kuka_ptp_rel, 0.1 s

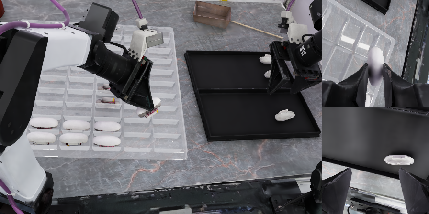R joints -4 88 65 -54 -14 -9, 282 -284 106, 23 24 -94, 15 -97 -21, 76. L joints -25 84 48 -21 50 16, 225 66 114, 0 -84 -54, -83 -30 47, 22. Camera -266 190 713, 61 -20 -77, -12 -98 16

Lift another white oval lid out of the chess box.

R: PTP_REL {A1 0.13, A2 0.22, A3 -0.72, A4 0.81, A5 2.61, A6 -1.27}
L: PTP_REL {A1 -1.04, A2 -0.34, A3 0.23, A4 -1.62, A5 -1.66, A6 2.73}
L: GRIP(0.0)
